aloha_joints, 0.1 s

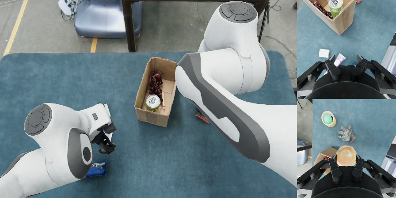R joints -20 9 30 -116 -7 125 42, 576 -164 253, 3 -1 -100, -96 -27 -2, 60. L joints 1 -10 -14 -157 -37 155 32, 411 143 150, 13 -26 -96, -85 -53 2, 78. Camera 255 -7 871, 39 2 -92, 6 -100 0
[0.011, -0.168, -0.250, -2.749, -0.646, 2.703, 0.555, 0.92, -0.347, 0.157, 0.525, -2.026, -0.118, 2.181, 0.741, 0.71]

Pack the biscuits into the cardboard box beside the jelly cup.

[-0.029, -0.215, -0.157, -2.823, -0.840, 2.692, 0.874, 0.92, -0.287, 0.256, 0.533, -1.911, -0.156, 2.128, 0.818, 0.24]
